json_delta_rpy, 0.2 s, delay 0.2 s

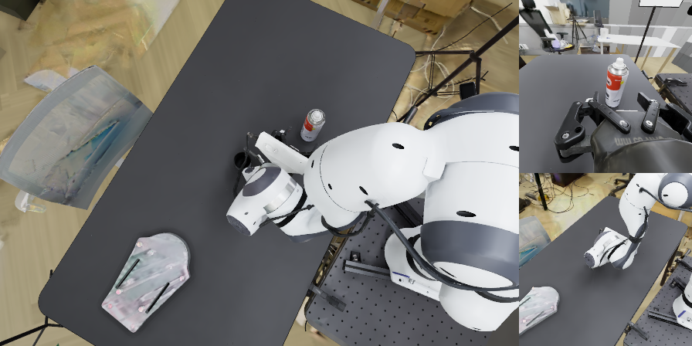R 435 -109 111, 0 -91 -42, -100 0 0, 87. Camera 382 203 973, 11 -17 -98, -84 -55 0

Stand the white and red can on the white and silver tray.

{"arm": {"position": {"x": 0.3, "y": 0.1, "z": 0.0}}}
